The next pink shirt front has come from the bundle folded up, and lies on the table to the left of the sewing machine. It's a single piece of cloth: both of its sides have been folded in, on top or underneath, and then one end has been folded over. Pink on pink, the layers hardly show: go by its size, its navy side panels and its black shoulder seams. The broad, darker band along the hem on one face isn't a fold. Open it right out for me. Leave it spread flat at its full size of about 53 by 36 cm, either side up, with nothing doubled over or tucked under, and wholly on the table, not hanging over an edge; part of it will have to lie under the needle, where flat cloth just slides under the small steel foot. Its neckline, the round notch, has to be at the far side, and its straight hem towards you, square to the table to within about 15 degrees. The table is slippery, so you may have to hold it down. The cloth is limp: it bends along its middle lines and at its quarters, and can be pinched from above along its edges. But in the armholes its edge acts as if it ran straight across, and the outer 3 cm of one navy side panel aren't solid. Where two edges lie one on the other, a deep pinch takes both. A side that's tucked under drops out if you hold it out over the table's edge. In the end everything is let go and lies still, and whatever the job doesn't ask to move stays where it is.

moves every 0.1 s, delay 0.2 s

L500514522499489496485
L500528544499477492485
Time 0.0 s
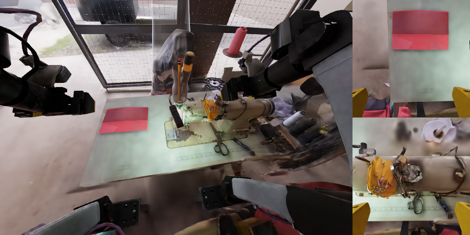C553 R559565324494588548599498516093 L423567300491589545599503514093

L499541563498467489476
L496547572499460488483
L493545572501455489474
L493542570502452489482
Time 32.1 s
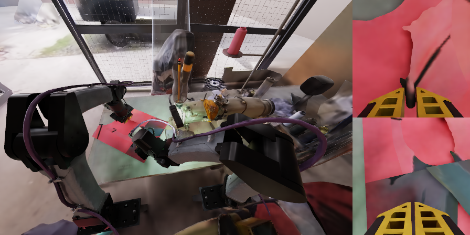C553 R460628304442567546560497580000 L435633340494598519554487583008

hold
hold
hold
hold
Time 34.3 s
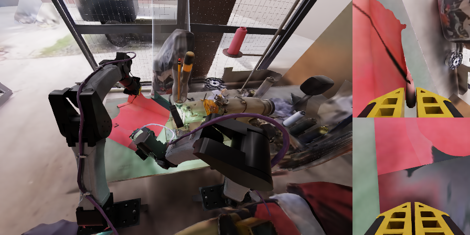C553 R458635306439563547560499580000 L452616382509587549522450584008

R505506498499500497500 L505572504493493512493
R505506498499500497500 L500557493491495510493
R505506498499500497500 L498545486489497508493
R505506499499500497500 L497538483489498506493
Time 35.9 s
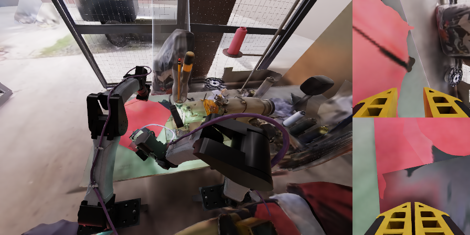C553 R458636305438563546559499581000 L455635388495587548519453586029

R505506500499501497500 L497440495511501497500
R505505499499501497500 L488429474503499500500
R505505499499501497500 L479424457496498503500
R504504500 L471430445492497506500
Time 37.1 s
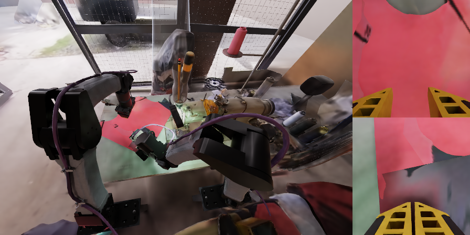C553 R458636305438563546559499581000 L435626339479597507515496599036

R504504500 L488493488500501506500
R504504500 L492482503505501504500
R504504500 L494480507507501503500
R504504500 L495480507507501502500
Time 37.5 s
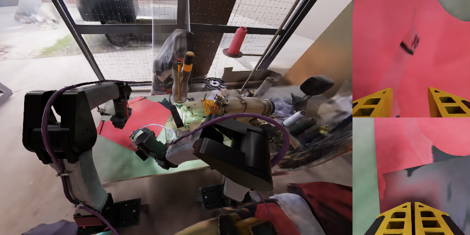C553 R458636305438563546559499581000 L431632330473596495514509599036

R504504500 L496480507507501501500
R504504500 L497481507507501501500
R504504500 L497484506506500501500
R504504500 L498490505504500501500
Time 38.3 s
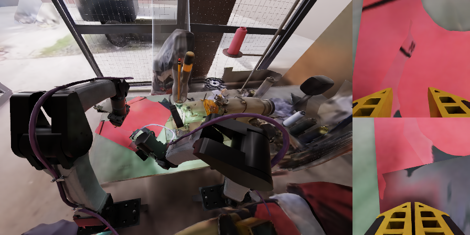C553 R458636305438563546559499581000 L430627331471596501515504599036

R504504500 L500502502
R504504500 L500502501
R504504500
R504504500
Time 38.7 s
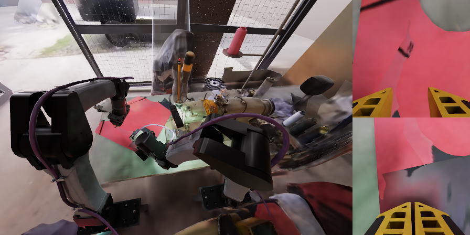C553 R458636305438563546559499581000 L430627331471596502515503599036

R504504500
R504504500
R504504500
R504504500
R504504500
R504504500
R504504500
R504504500 L501519503
R504504500 L501537506
R504504500 L501541504
R504504500 L501539498
R504504500 L501525497
R504504500 L501515499
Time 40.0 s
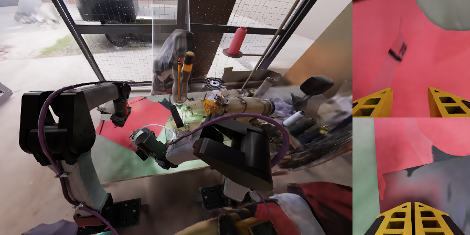C553 R458636305438563546559499581000 L430635333471596502515503599036

R504504500 L501511498
R504504500 L501512495
R504504500 L502512493497500499500
R504504500 L502512492496500499500
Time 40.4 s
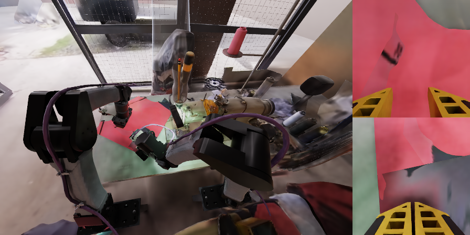C553 R458636305438563546559499581000 L430636335471596504515500599036

R504504500 L502512492496500499500
R504504500 L502511492496500499500
R503504500 L502510492497500499500
R504504500 L501507494
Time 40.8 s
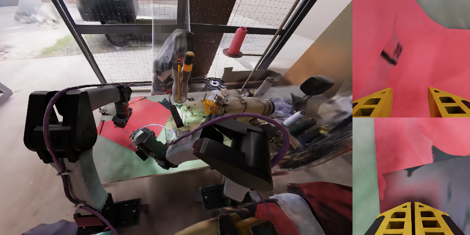C553 R458636305438563546559499581000 L430637334471596503515501599036

R504504500 L501504497
R504504500 L501504496498500500464
R504504500 L501503496499500500464
R503504500 L502503501501500499485
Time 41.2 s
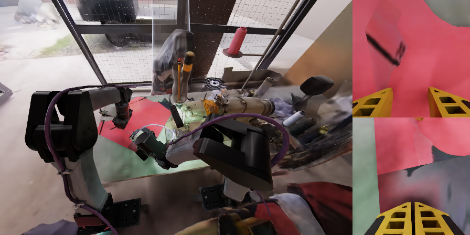C553 R458636305438563546559499581000 L430638332470596500515505599015

R504504499 L503504502501499498493
R504504499 L503504502501499498493
R503504499 L503504502501499498493
R503504499 L503503502
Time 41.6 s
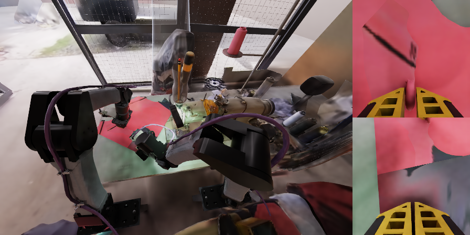C553 R458636305438563546559499581000 L429638332470595500515505599008

R503504499 L503504502
R503504499 L503504502
R503504499 L503504502
R503504499 L503504502
R503504499 L503503502
R503504499 L503503502
R503504499 L503504502
R503490499 L503504502
R503476499 L503503502
R507469498498502497500 L505497501500502496493
R508463499498504498500 L506491500500504494493
R507461500499505501500 L517490501500515494493
R506458501500506504500 L527488501500525494493
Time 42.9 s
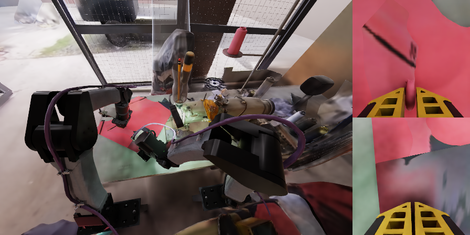C553 R464635303445572543559496581000 L430638332470595500515505599008

R507457501501507506500 L536488500500533495493
R508458501502507508500 L543487500500539495493
R508461501502507509500 L549486501501541494493
R509464501503506510500 L551485503501542493493
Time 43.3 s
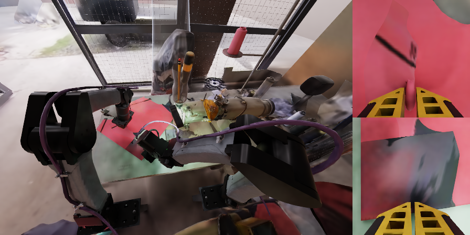C553 R472632301454578542562494578000 L434637331472596504537507593008

R508467501503506510500 L551485504503541492493
R508468501503506511500 L552484505505541491493
R506471502503507511500 L553481504507541488493
R505473503503507511500 L554479504507540486493
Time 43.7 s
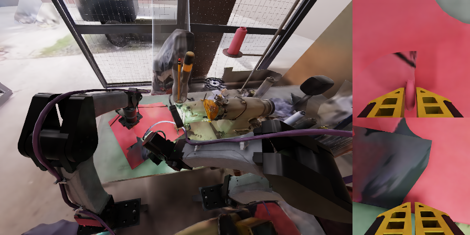C553 R481632297459581542565493576000 L444637330478597511568508573008

R500481504503507510500 L541469504505534484493
R497486505502508510500 L528459504503528484493
R489483507503507512500 L519461505504519487493
R483478509504505513500 L514463507505512490493
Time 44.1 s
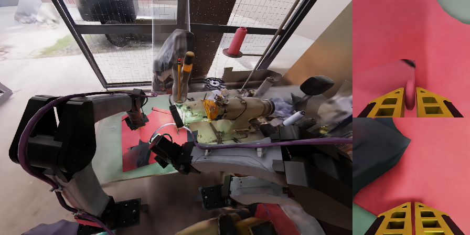C553 R489634295465584542569493572000 L454636329493599514588500547008

R479474511506504514500 L510467506506507493493
R478473511506503514500 L508470505505505495493
R478473511506502514500 L507470506506503496493
R477473511506502514500 L507470507506503496493
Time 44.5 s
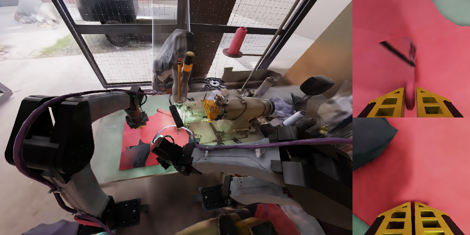C553 R490635295467585542571493570000 L456634329499599513592496540008

R478473511506502514500 L506473507506502496493
R478475510506501513500 L504482505505501497493
R480478509505500511500 L502494502
R483484507504500509500
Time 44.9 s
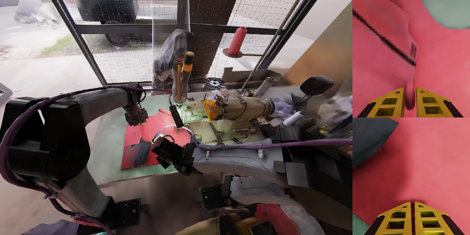C553 R489633296464582544572495569000 L458627331503598519592490537008

R487488505502500506500 L500504499
R491491503502500504500 L499504499
R494495502 L499504500
R498499500 L499504499
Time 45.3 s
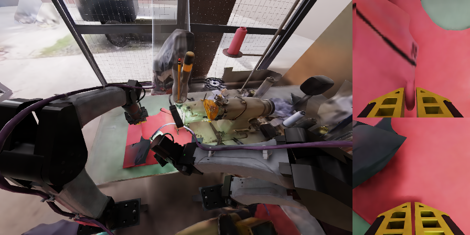C553 R486629298459578547573497568000 L458626331504598519592489537008

L499504499
L499504499
R501501499 L499504499
R501501499 L499504498
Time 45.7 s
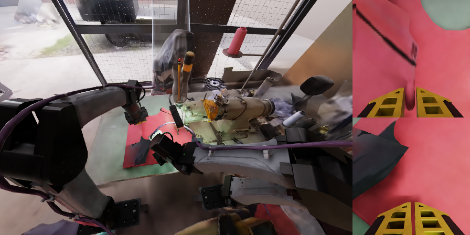C553 R485628298458577548573498568000 L458626331504598519592489537008

R501501499 L499504498
R501501499 L499504498
R501501499 L500503499
R501501499 L500502500
hold
R501501499 L500502500
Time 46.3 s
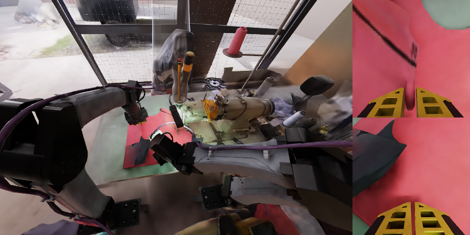C553 R485628298458577547573498568000 L458626330503598519592490537008

hold
R501513499
R501524499
R501529499
R505534498
R506527498 L496497499498501500493
R504519499 L493492499497502499493
R503515499 L487485498495503498493
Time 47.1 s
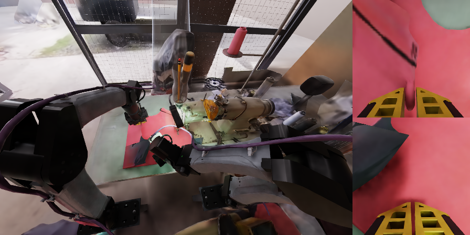C553 R484634298458577547573498569000 L458626330503598519592490537008

R505515498 L484478499495505497493
R507516497498500497500 L478474497495508495493
R508516497498500497500 L474474494494511494493
R509516497498500497500 L466477490494514491493
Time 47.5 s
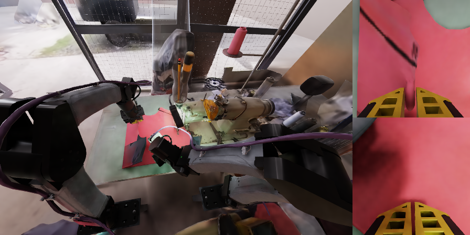C553 R483634299456576548573499569000 L452622331505599516592489537008

R509516497498500497500 L461479488495516488493
R508514497498500497500 L456487485497517483492
R504508499 L453493484500519479493
R504507499 L455505485503519477493
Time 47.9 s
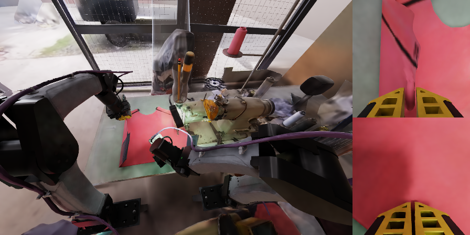C553 R484636298457576548573498569000 L437615329516598512593480532008

R505506498 L456515486505519477493
R505506497498500497500 L460530487507520478493
R505506497498499497500 L464542489509521479493
R505506498498500497500 L474552492511520483493
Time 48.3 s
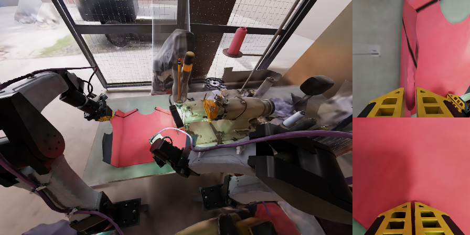C553 R484636298456576548573499569000 L419615326540591516588458523008

R505506497498499497500 L485557494512519485493
R504506496498499497500 L504550498512516488493
R504506496498499497500 L515540500511512489493
R504506496498499497500 L520520501508508490493
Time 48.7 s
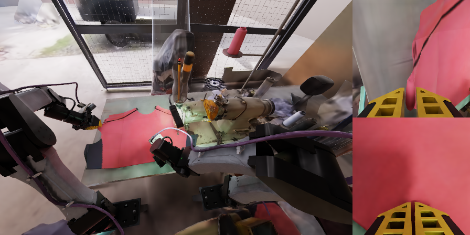C553 R484636298456576549573498568000 L404632323548586518586450506008

R504506496498499497500 L521505501505505490493
R504506496498499498500 L521497500503504490493
R504506496498499498500 L521497499501503490493
R504506496498499498500 L520496499501503490493
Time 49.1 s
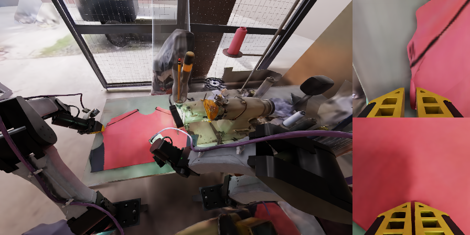C553 R484636298456576549573498568000 L404638324549584521586450499008

R504506496498499497500 L520496498500503490493
R504506496498499497500 L519497498499502491493
R504506496498499497500 L515499497498502493493
R504505496498499497500 L508500497499501496493
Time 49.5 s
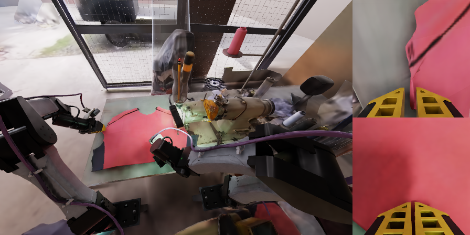C553 R484636298456576549573498568000 L407638324554581522583445497008

R504505497498499497500 L501500497
R504505497498499497500 L498501497
R504505497498499497500 L497501497
R504505497498499497500 L497501498
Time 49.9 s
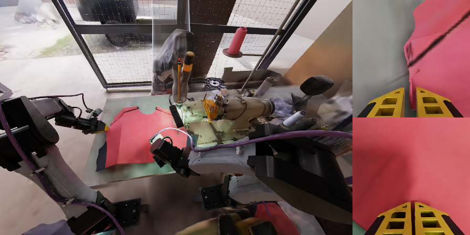C553 R484636298456576549573498568000 L410637324558578522581441496008

R504505497498499497500 L497501498
R504505497498499497500 L497501498
R504505497498499497500 L497501498
R504505497498499497500 L498501498
R504505497498499497500 L498501498
R504505497498499497500 L498501499
R504505497498499497500 L499501499
R504505497498499497500
R504505497498499497500
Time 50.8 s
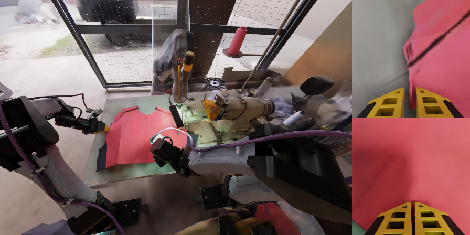C553 R484636298456576549573498568000 L410637324558579521581441496008

R504505497498499497500
R504505497498499497500 L499500500500500501519
R504505497498499497500 L499500500500500501519
R504505497498499497500 L500500501500500500514
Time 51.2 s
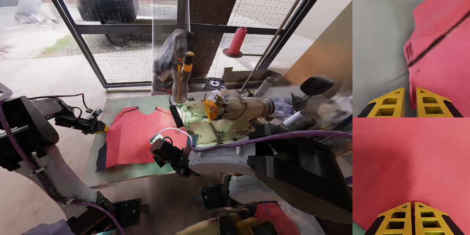C553 R484636298456576549573498568000 L409638323558579520581442496011

R504505497498499497500 L499500502
R504505497498499497500 L498500502
R504505497498499497500 L498501502
R504505497498499497500 L493498502500499501508
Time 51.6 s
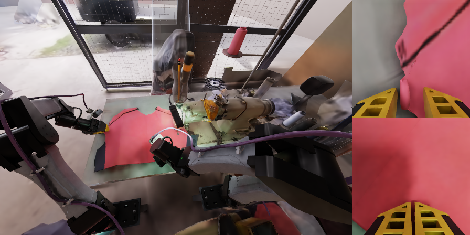C553 R484636298456576549573498568000 L410637323558579520581442495025

R504505497498499497500 L489496501500499501508
R509487492498499497517 L478486498504493516509
R514468488498499497517 L468475496508487530505
R521453480499500498524 L466451491512483542500
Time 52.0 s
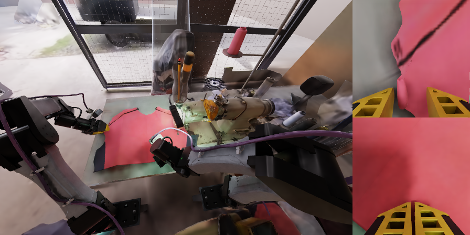C553 R484636298456576548573499568004 L410637322558579519581441496034

R523442476500500501512 L464428495515480549500
R522440471502500503506 L468409504519481549500
R526443471502502503500 L477403506520482545500
R531448471503504502500 L484432509515487531500
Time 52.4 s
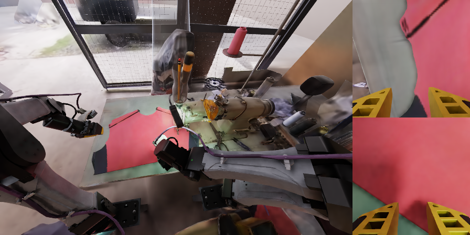C553 R492626289458579544570498571027 L404622313521594527597476506037

R535451471503505502500 L486462510511490518500
R526462483503506502500 L485484511508492509500
R516472496503507503500 L487489513508494506500
R507479506504507503500 L488488514509496506500
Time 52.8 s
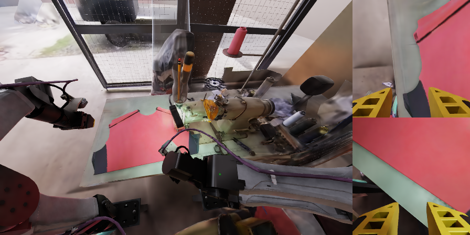C553 R501615277457580542568498573027 L404608312499594533599498511037

R500479507504505505500 L489487515509497505500
R495477507505504507500 L490487515509497505500
R492476507505503508500 L492488513508498504500
R492477506504503508500 L494489511507499504500
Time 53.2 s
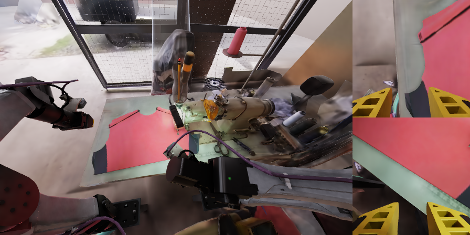C553 R505616278463582543571495571027 L402607312496594534599499514037

R494483504503502507500 L496491507505500503500
R497491502502501504500 L498492504504500502500
R499498500 L499493502
L500495500
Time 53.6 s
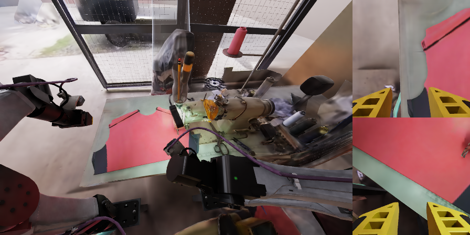C553 R503610279458578547573497568027 L401606315493592538599501515037

L501497500
hold
hold
hold
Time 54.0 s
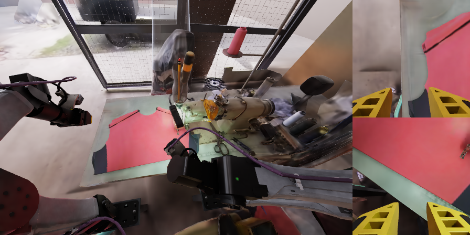C553 R503610279458577548573497568027 L401605315492591540599501516037

hold
hold
hold
hold
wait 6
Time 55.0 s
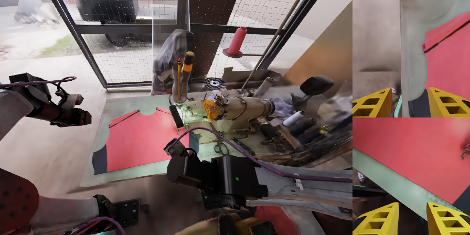C553 R503610279458577548573497568027 L401605315492591540599501516037

done
